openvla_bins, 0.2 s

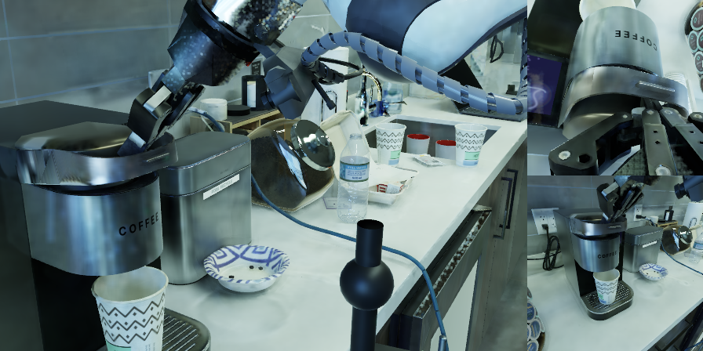R -132 -26 570, -61 69 39, -22 32 -92, 0. Camera 486, 0 -95 -31

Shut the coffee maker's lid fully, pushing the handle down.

129 135 129 128 128 128 1
